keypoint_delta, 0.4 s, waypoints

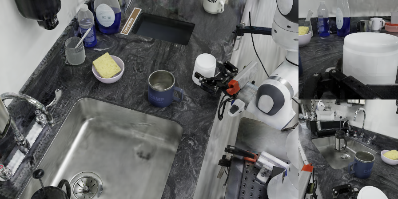R 194 892 838, -72 0 69, 69 1 72, 88. Camera 942, 0 79 61, 100 0 0

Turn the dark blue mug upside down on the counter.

R542498451524501523467501468
